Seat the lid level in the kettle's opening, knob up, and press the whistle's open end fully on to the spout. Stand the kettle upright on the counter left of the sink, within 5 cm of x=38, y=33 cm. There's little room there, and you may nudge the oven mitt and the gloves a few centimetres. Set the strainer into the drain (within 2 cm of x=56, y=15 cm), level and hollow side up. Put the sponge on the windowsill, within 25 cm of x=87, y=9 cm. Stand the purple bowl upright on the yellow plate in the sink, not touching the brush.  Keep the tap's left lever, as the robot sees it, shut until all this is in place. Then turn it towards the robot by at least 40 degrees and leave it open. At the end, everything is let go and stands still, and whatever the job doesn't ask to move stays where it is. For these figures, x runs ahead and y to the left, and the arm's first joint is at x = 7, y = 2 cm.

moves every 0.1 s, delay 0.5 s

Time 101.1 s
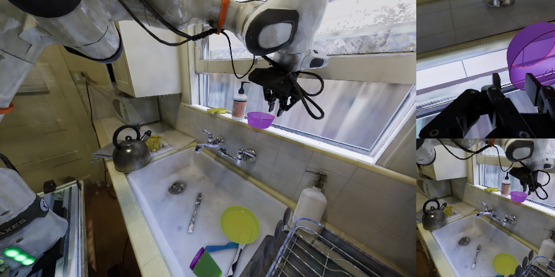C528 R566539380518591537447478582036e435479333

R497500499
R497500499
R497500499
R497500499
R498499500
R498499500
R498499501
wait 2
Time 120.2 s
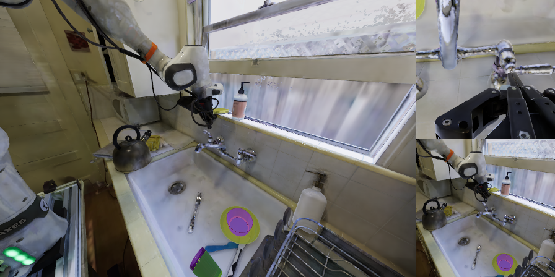C528 R500568411517596520438494578000e400458337

R506501522496501497500
R506501520496501498500
R506501519496501498500
R506500519496501498500
R505501519497501497500
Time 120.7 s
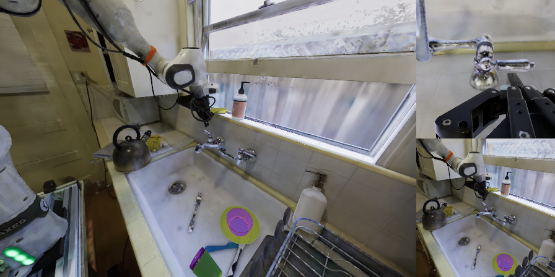C528 R498569419517597519436496576000e399460341

R506501517497501497500
R507501514497502497500
R508500512497502497500
R509500510497502498500
R509500510497502498500
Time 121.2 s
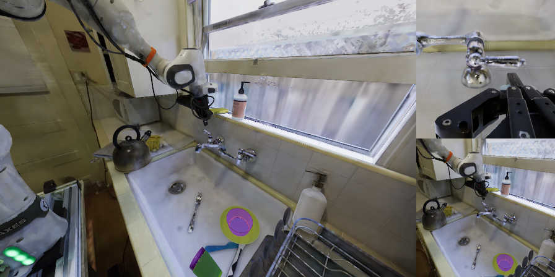C528 R497569422517597519434497575000e399461343

R508500510497502498500
R508500509497502498500
R506500507498501498500
R504500504
R502499500
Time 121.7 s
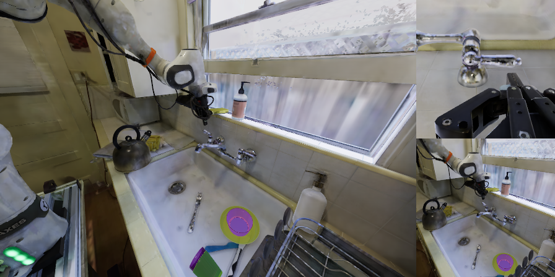C528 R496570424517597519434497575000e399462344

R501499498
R500498497
R499498498
R498498498
R497499499
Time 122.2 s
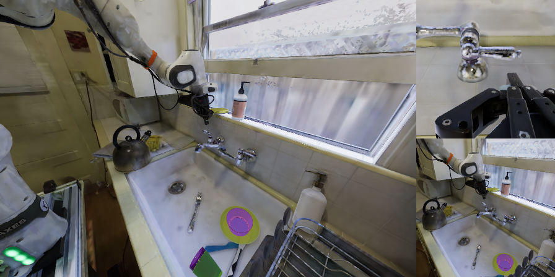C528 R498570427519597516435500576000e400464347

R497499499
R497499499
R497499499
R498499498
R498499498
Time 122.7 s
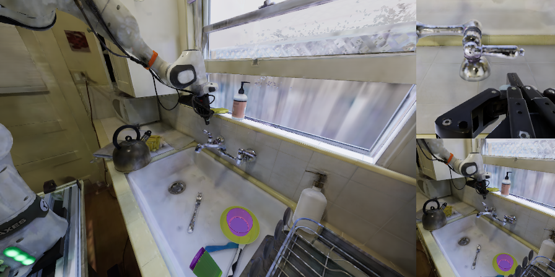C528 R499570426520597515435501576000e399464347

R498499498
R498499498
R498499498
R498500498
R498500499
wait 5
R503512504
R506523508
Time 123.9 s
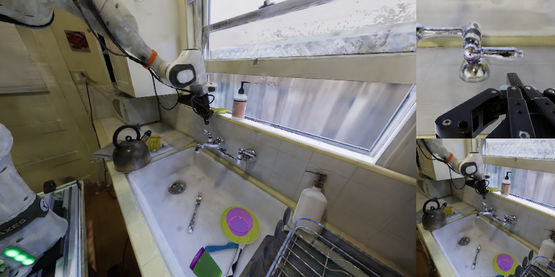C528 R498569426519597516435500576000e399463346

R507533509
R510540509
R508537504
R505531499
R498521494
R500500500500500500500
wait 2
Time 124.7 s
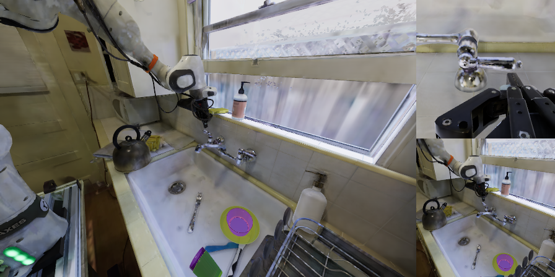C528 R497576426518597515434500575000e400465348

hold
hold
R504498503500501500500
R508495506501502500500
R514497510
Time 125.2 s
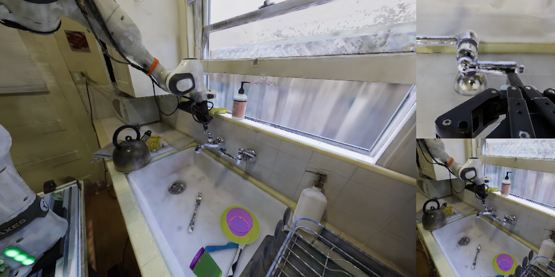C528 R497577426518597515434501575000e400466349

R519500512
R518503511
R516511510
R513517509
R510520509
R510517509
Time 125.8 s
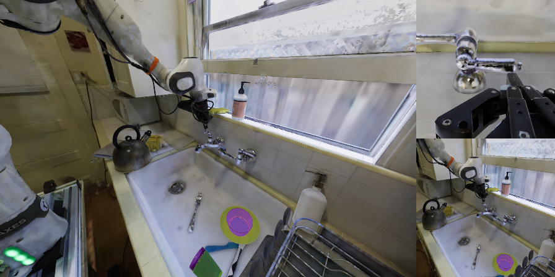C528 R497576427518597515434500575000e400466349

R510515509
R510514509
R510514509
R509516508
R509516508
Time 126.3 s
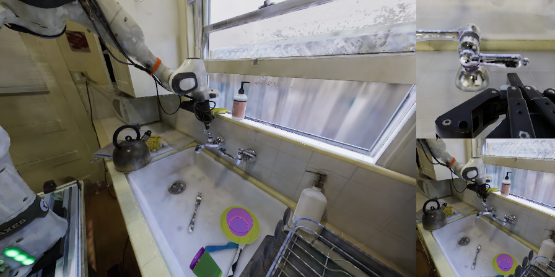C528 R499578427518597514435501576000e401467351

R509515508
R509513507
R509511507
R509510507
R509509507
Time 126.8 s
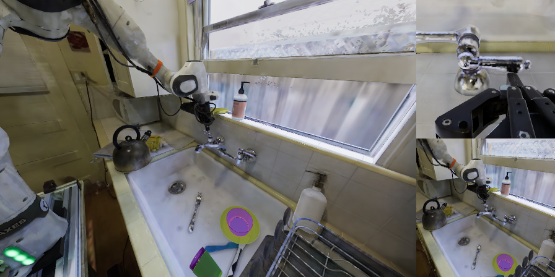C528 R499580427517597514435501576000e402469352

R509508507
R507505506
R504501505
R502498503
R500497501
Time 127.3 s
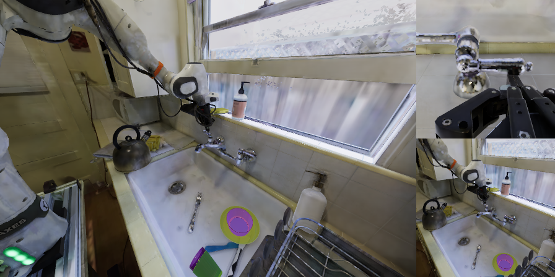C528 R500582428517597515435500576000e403470353

R499497500
R498498499
R498499498
R498499498
R498499498
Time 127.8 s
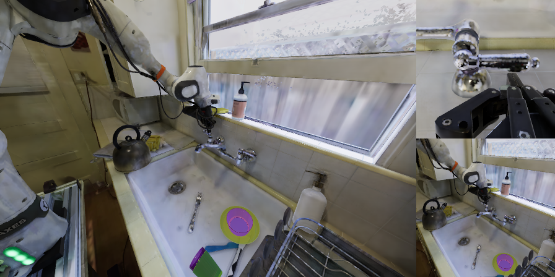C528 R502584430519597516435500576000e404472354

R498499498
R498499498
R498499498
R498499498
R498499498
R498499498
R498499498
R498499498
R498499498
R498499498
R498500499
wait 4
R496500497
R492500493
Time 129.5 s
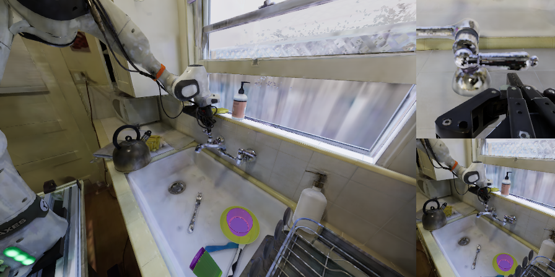C528 R502583429519597516436500577000e404471354

R488500490
R487499488
R486498486
R485498483
R485499480
R486499480
R488500481
R493500485
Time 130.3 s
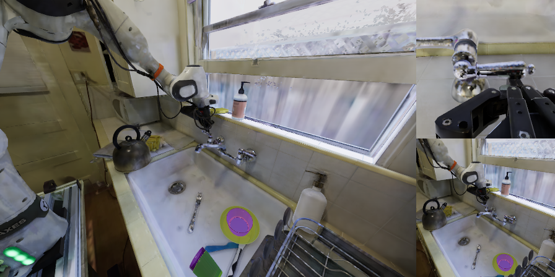C528 R499584427517597516436499577000e403469352

R496500485
R498500485
R499501484498499498500
R499501484498499498500
R500501485498500498500
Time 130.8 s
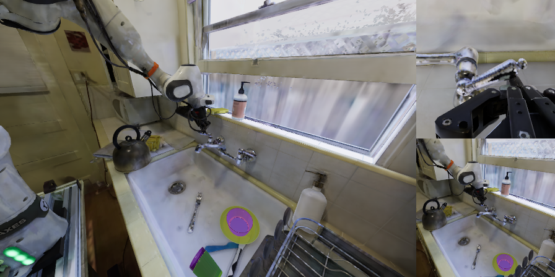C528 R493583423517597517436498577000e400465349

R502500487498500497500
R503500490499500497500
R504500492
R505500493
R505500494
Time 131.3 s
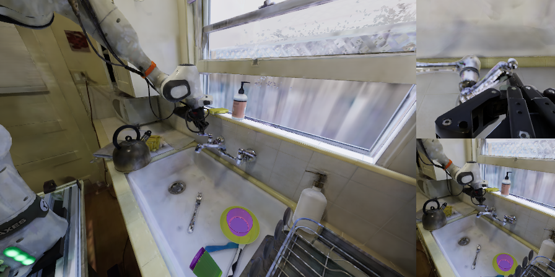C528 R491583420517597517436498576000e399463347

R505499494
R505499495
R505499496
R504499498
R503499499
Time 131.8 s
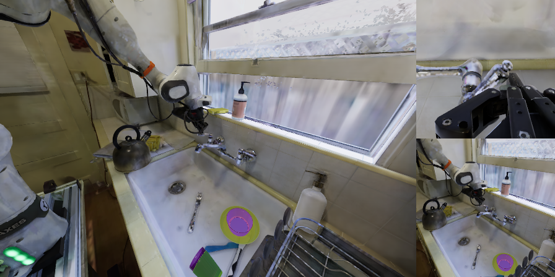C528 R491583419517597517435498576000e399463346

hold
hold
hold
hold
R500488506
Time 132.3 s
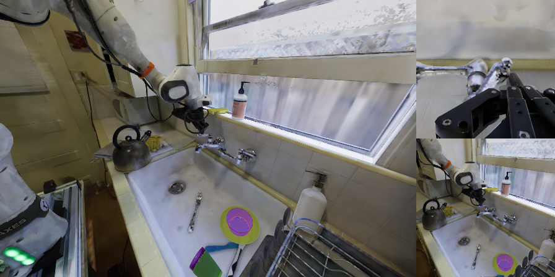C528 R492583417519597516435500576000e398462345

R501476510
R495459508500500501514
R487447505500500502510
R470443493500500503540
R455443482500500503537
R442447472501499504540
R433450466501499505540
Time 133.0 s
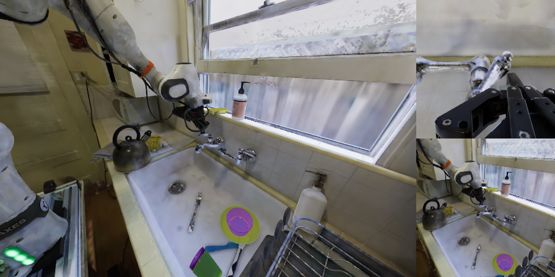C528 R493580417521597515436502577001e398461344

R446465474502499505540
R462477483503499505540
R479489491502499504539
R490496496500500503530
R495498499499500502522
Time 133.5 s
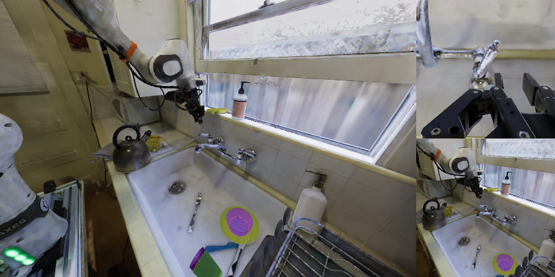C528 R483560413523596513436505577040e393452327

R497498502499500501513
R498497502
R500496502
R502496501
R503496501
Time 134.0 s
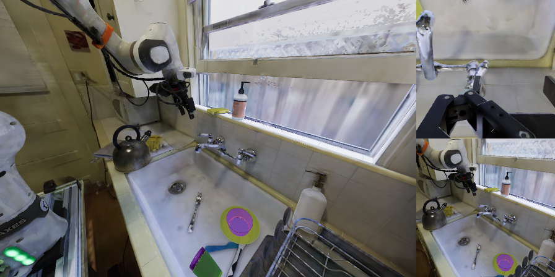C528 R474555408520597516435500576080e393448310

R502497501
R501498501
hold
hold
hold
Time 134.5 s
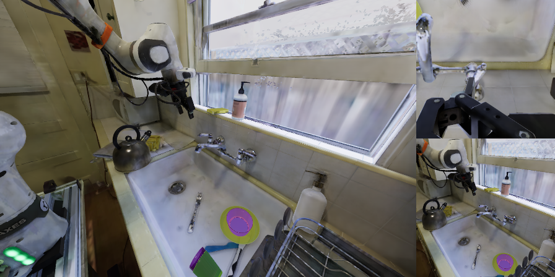C528 R474555408519597516435500576088e393448311

hold
hold
hold
hold
hold
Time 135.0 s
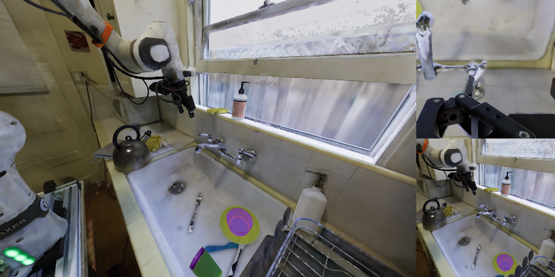C528 R474554408519597516435501576088e393448311

hold
hold
hold
hold
hold
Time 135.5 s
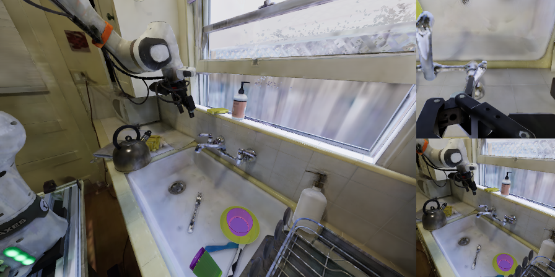C528 R474554408519597516435501576088e393448311

hold
hold
hold
hold
hold
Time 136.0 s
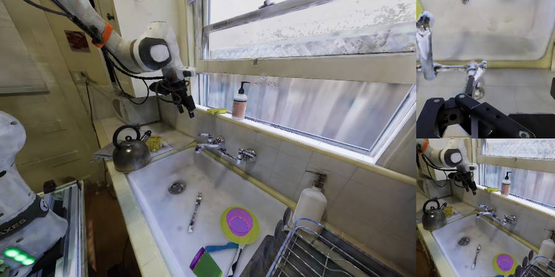C528 R474554408519597516435501576088e393448311

done
